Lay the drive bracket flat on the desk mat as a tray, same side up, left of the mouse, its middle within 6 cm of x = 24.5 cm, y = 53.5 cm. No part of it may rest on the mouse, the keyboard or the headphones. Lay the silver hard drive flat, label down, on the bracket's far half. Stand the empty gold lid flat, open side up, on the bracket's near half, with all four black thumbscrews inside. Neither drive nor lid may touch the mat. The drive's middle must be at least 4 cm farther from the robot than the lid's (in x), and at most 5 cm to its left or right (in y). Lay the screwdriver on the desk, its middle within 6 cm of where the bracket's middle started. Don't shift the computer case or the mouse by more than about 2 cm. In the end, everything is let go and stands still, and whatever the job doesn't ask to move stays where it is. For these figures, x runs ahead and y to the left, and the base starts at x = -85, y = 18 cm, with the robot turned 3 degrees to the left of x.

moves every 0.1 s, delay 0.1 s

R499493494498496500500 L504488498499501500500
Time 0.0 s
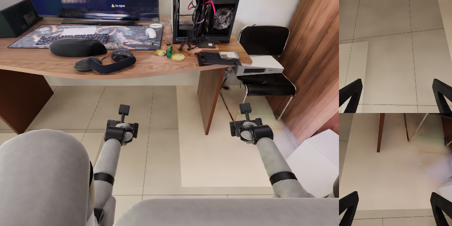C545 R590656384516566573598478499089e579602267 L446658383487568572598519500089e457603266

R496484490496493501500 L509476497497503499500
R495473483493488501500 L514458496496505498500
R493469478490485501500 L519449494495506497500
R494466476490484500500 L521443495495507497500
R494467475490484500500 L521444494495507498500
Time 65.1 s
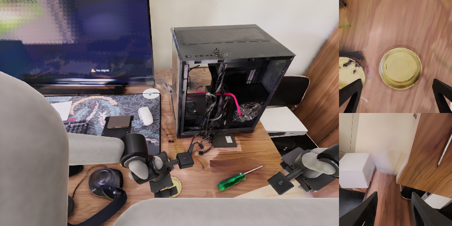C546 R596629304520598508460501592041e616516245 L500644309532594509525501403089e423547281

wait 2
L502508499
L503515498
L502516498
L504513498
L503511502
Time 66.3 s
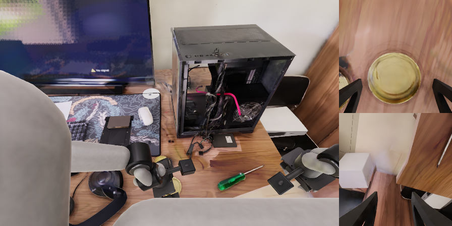C546 R596629304520598508460501592041e616516245 L502652308532594508525500403089e425553283

L500507502
L499504501499499500491
L498503503500499500491
L498502504501499501495
L499501503
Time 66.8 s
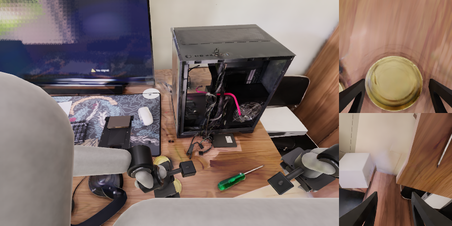C546 R596629304520598508460501592041e616516245 L503654307533594508525499403080e425556282

L498501503
L498501503
L498501503500499500479
L499500503500500500479
L499500501500500500490
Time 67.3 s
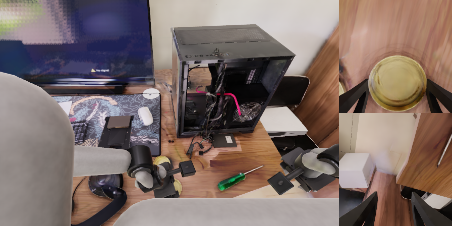C546 R596629304520598508460501592041e616516245 L502655308533594508526500403070e425556282

L499500500500500500490
L500499500500500500490
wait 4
L499487500
L499475501
L491462509500497500490
L479458517500493501490
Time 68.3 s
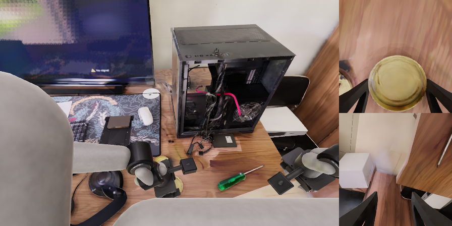C546 R596629304520598508460501592042e616516245 L502647309533594508526499404070e423552281

L471471524500491501490
L471487523499491501490
L472496520497491500490
L472497521498491500490
L471496524499491500490
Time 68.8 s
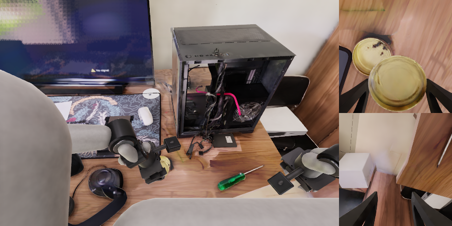C546 R596629304520598508460501592042e616516245 L488639321530595512541499409070e419543277

L473497522499491500490
L472497523499490500490e495498494
L473496523499490499490e495499495
L472500520497490499490
L471502517496491500490
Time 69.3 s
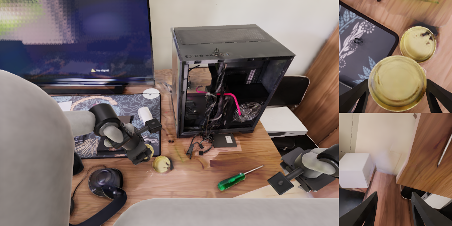C546 R596629304520598508460501592042e616516245 L473638334527595517556499417070e417540276

L473500519498491500490
L474497522499491500490
L473498521498491499490
L473498521498490499490
L474498521498490500490
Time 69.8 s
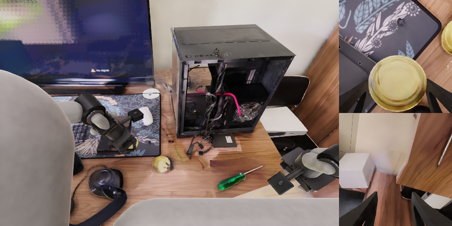C546 R596629304520598508460501592042e616516245 L458637346523595519569498428070e417540276

L476500520498491500490
L478500520498492499490
L478499520498491499490
L480509517498492499490
L487516512498494498490
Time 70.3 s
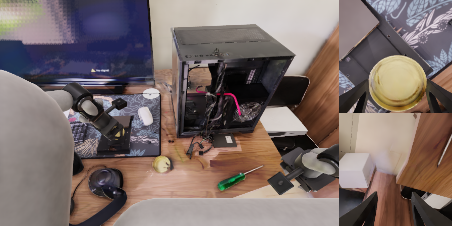C546 R596629304520598508460501592042e616516245 L444637357519596522579498439070e418542279

L492520507498496499490
L498512505
L503509504
L505511502
L504513500
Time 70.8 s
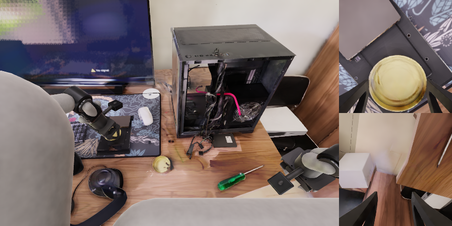C546 R596629304520598508460501592042e616516245 L440645360518596521582497443070e421547282

L504511500
L504507501
L504506501
L504507501
L503507501
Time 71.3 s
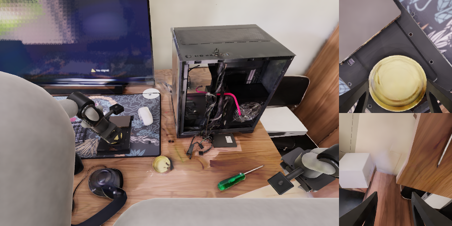C546 R596629304520598508460501592042e616516245 L440649359518596521582497443070e421550283

L504505501
L504502501
L504501500
L503501500500500499515
L503501500500500499515
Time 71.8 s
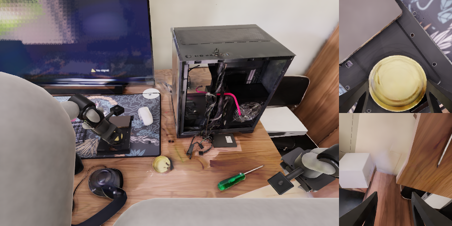C546 R596629304520598508460501592042e616516245 L440650360518596521582497443073e422551283

L503500500500501499511
L503500499
L503500499
L502500499
hold
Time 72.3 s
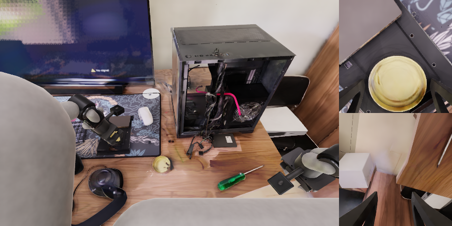C546 R596629304520598508460501592042e616516245 L440650360519596521582497443083e422551283

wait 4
L500489500
L500479500
L514474499503500498500
L520475498506499498500
L518486495504500498500
L521496495505500498460
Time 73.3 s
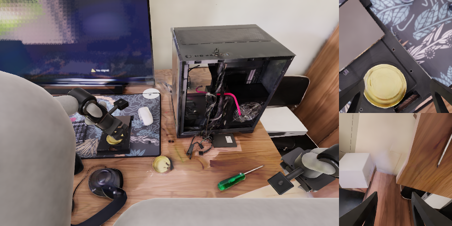C546 R596629304520598508460501592042e616516245 L451641360524593526580496441083e420548280

L525501494507500498460
L536505490507501496460
L535506490507500496480
L530504493506500496500
L525503494505500497500
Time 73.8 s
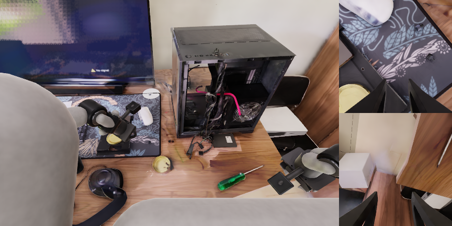C546 R596629304520598508460501592042e616516245 L464642358529588537580499440027e419550278

L519502496504500498500
L515501496503500498500
L513501497503500499500e500509497
L511500498503500499500e500509497
L509501497
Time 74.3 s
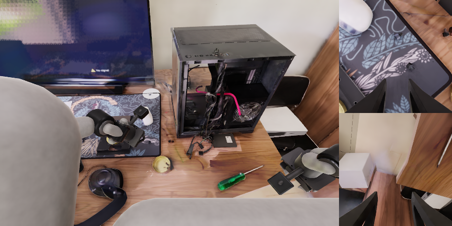C546 R596629304520598508460501592042e616516245 L473645354533585541579498439027e419554277

L506498502503499500500
L508496503503500500500
L508498501503500499500
L507498501
L505499500
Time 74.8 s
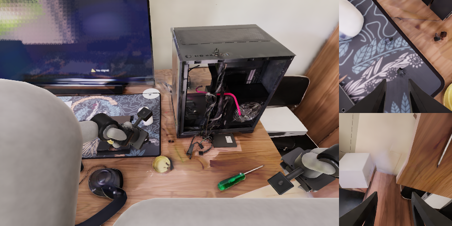C546 R596629304520598508460501592042e616516245 L476645354534583544580499439027e419556277

L502498500
hold
hold
hold
hold
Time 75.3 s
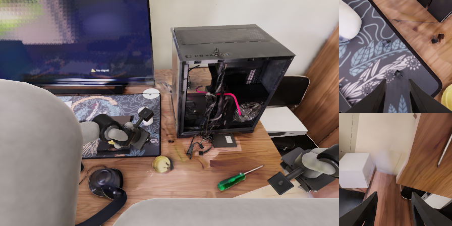C546 R596629304520598508460501592042e616516245 L477644355534583545580500439027e419556277

hold
hold
hold
L502505503
L505511505501501500500
L506516504
